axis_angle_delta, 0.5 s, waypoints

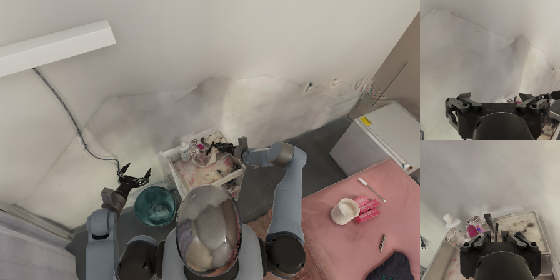R 687 -30 165, 58 65 -48, 53 -76 -38, 22. L 418 317 427, 92 -28 -27, -28 -96 3, 103. Camera -101 -11 1398, 55 1 -83, -2 -100 -2

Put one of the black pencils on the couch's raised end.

right position: 1.5 1.3 -1.1; rotation: 0.37 0.03 -0.93 0.4; gripper: 2.2
